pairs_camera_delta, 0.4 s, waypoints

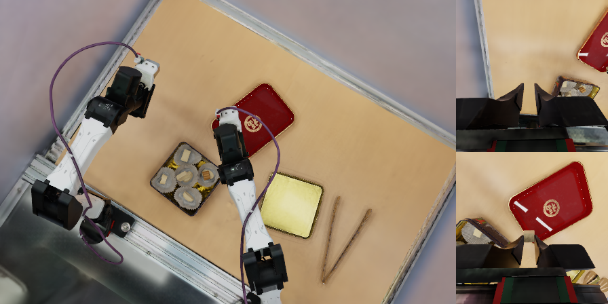R 13 -26 1412, -3 -46 89, 98 -19 -6, 25. L -249 -143 1350, 21 -32 92, 91 40 -6, 27. Camera 1485, 0 -14 -99

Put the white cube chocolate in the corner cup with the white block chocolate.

R: position x=-129 y=+21 z=-13 rotation rx=+8.0 ry=-2.6 rz=+22.8 grip=-10 | L: position x=+0 y=+0 z=+0 rotation rx=+0.0 ry=+0.0 rz=+0.1 grip=+1
